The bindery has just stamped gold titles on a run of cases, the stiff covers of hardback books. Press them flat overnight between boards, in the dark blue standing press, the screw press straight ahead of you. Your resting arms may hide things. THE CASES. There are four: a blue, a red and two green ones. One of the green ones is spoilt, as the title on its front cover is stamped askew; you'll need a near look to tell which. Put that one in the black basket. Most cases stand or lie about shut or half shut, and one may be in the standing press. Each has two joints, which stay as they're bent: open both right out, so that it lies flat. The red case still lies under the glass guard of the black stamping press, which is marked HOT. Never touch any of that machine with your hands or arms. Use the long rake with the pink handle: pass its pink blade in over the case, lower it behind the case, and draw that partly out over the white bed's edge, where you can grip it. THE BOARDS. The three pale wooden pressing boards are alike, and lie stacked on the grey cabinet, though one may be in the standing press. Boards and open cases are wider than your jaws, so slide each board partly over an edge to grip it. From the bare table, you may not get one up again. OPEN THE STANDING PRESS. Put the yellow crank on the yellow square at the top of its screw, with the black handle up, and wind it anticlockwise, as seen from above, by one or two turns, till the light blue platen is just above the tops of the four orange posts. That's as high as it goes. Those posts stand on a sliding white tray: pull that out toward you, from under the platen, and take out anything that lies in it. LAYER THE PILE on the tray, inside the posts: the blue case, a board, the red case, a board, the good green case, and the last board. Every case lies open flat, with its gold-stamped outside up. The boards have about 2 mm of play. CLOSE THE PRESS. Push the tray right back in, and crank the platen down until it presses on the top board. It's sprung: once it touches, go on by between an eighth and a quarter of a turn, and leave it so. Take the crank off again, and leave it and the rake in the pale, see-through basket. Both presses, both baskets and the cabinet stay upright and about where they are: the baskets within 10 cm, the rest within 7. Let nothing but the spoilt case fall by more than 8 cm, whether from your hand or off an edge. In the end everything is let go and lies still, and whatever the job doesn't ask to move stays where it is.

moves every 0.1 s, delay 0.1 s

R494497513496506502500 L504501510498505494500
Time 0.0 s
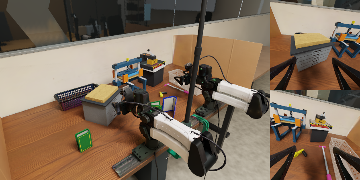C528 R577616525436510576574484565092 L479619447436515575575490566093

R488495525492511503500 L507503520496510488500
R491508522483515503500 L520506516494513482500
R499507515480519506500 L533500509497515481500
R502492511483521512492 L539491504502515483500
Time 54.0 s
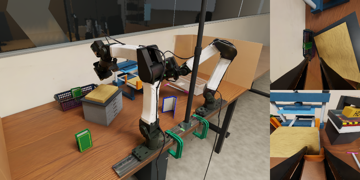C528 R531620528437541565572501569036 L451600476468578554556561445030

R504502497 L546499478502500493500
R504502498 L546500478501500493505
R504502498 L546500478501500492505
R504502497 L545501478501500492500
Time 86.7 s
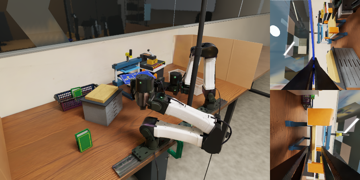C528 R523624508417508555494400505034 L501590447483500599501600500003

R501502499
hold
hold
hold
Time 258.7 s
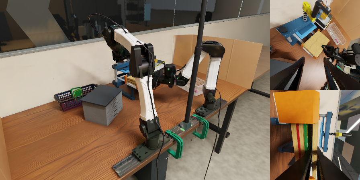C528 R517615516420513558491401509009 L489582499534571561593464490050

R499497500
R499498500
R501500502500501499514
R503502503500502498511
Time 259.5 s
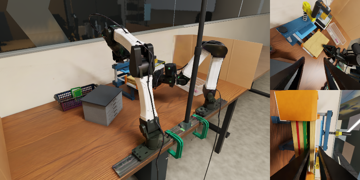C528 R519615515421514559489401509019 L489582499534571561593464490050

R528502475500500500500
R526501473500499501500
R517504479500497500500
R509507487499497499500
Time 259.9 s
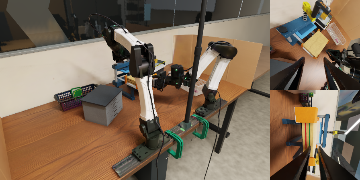C528 R527614506419514557490401509019 L489582499534571561593464490050

R513513502498497496494
R520518511497496494494
R524517517497496494492
R520515515497495495495
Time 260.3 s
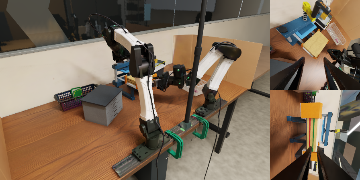C528 R531616509420518557485402511012 L489582499534571561593464490050

R515513509498494496500
R512511506499494497493
R511510504500495497493
R510510502500496497500
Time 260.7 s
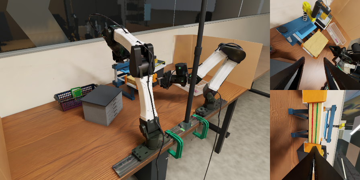C528 R536618515420522556483402514000 L489582499534571561593464490050

R508509501500496497500
R508509501501497497500
R508509501501497497500
R508510502501497497500
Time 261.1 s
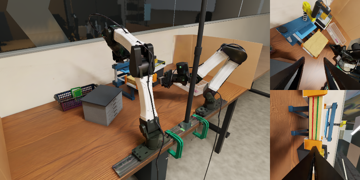C528 R538618518420523556483403515000 L489582499534571561593464490050

R508510502501498497500
R507510499501497497500
R505509496501497497500
R504508495501497497500
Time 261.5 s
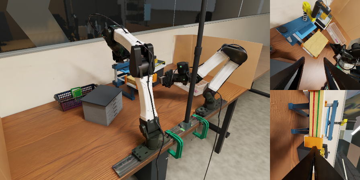C528 R540618520420523556482403515000 L489582499534571561593464490050

R504509496501498497500
R504508496501498498500
R504508496
R502505497
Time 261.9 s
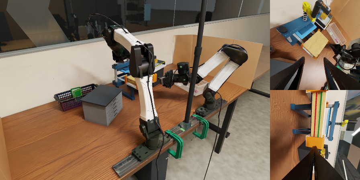C528 R540620519420525554480403515000 L489582499534571561593464490050

hold
hold
hold
hold
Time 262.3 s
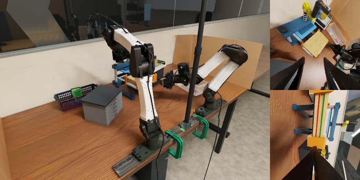C528 R541620518419525554480403514000 L489582499534571561593464490050

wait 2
R490496506501499502500
R481493513501497504500
R475497519501498502500
R471493522501498502500
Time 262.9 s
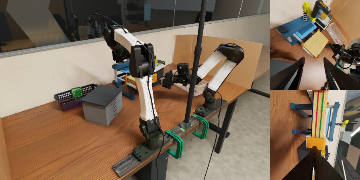C528 R539621521419523554482403513000 L489582499534571561593464490050

R470491524501498502500
R470492525502499502500
R473495529502502501500
R475498532501505500500
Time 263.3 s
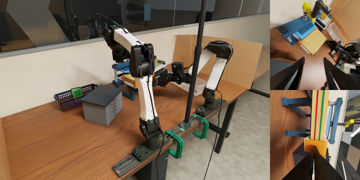C528 R531621528418522553482402513000 L489582499534571561593464490050

R474499529500506499500
R472499526500506499500
R472498524500505500500
R473498523499504500500
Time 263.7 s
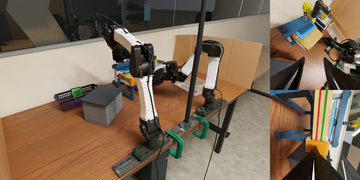C528 R524622535420523556481403513000 L489582499534571561593464490050

R476497522
R479496522
R483495521
R485494519500502502500
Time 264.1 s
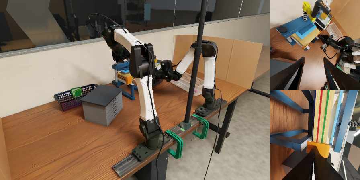C528 R517623541422524557480403514000 L489582499534571561593464490050

R487494517501502502500
R488494515501502502500
R489494514501502502500
R489493515501502502500
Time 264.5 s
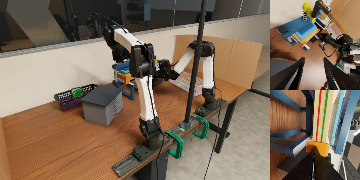C528 R515622544422524558481403514000 L489582499534571561593464490050

R489492515501502502500
R490492514501502502500
R492493511
R493496509
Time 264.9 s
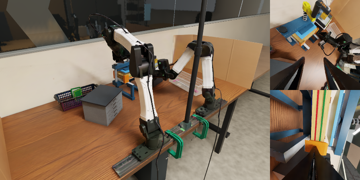C528 R513621546422522559482403513000 L489582499534571561593464490050

R494496508
R494496508
R494496508
R495497506
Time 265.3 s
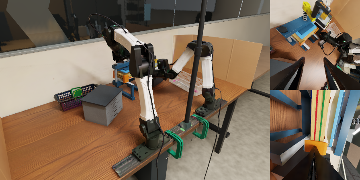C528 R513621547422522559482402513000 L489582499534571561593464490050

R497498504
R499499502
R498499502
R498499502
R498499502
R498499502
R498499502
R498499502
R498499502
R498499502
R498499502
R510496494499501499500 L499506504503496504500
R523493485499502498500 L498512509505492507500
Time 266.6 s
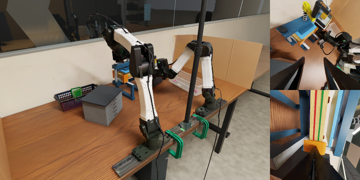C528 R512621547422522559482403513000 L489582500533571562593465490050

R534488478499503498500 L498517507505488508500
R537479472497502500500 L504519502504485507500
R534478470494501502500 L507523498504482507500
R528480469493500504500 L507523495503482505500
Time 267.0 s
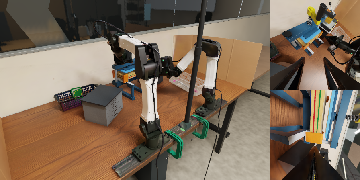C528 R521616543425526560480403516000 L489588504520567572597476495050

R514481474488501507514 L507527495503478505500
R502484481482502509509 L505532497504475506500
R493481485478503511510 L507538496505472507500
R486467488478503516500 L504540495505470507500
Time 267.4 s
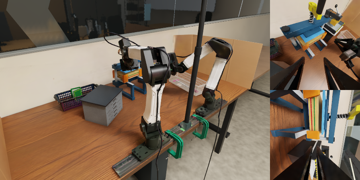C528 R525613537425533558482406529011 L495597504502560580598484509050

R484460488478504518500 L501540494505468507500
R484462488477504518500 L498539494506467508500
R485465487476504517508 L496538493507467508500
R485465488475504517508 L496538491507466509500
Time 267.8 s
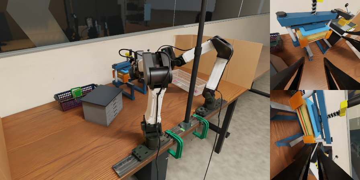C528 R521604537425537555495414550016 L501609505479551583595490530050

R485466487475504517500 L496542492506466509500
R484468487475504517500 L497549491505466510500
R488479487482502513500 L491537489502473507500
R488484488482502511508 L489534492501476507500
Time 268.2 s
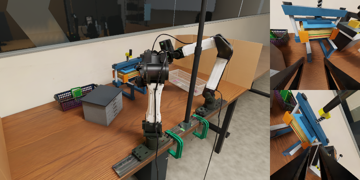C528 R517594536423537552511427568021 L506621506455540580586494551050

R487488487480501509508 L491531500505479507500
R487487488483501509500 L494532501503482506500
R486482488481501511507 L486531502497487505500
R485482487479502511507 L475520508498490503500
